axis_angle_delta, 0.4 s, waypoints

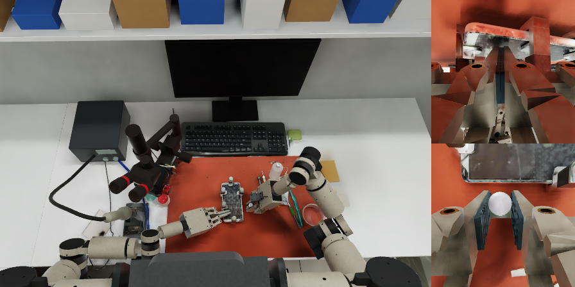R 318 -177 56, -2 35 -94, 100 3 0, 16. L 299 -84 37, 33 -81 -49, 92 38 0, 0. Camera 7 -23 1190, 45 -2 -89, -3 -100 1

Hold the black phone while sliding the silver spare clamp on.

right position: -0.1 0.0 -0.4; rotation: -0.41 -0.04 0.91 0.2; gripper: 0.0
left position: 0.0 0.0 -0.2; rotation: -0.85 0.39 -0.34 0.1
